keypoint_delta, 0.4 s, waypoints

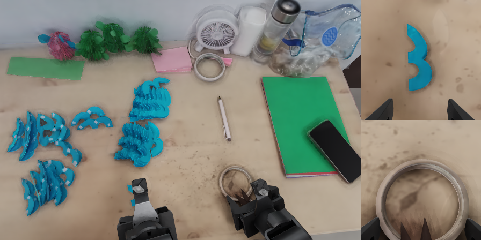R 176 648 62, -30 70 65, 91 1 42, 75. L -62 585 3, -22 92 34, 96 13 25, 48. Camera 666, 3 93 37, 100 -3 0

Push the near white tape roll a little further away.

R502500499498502498507501501 L500500500504500502496499499
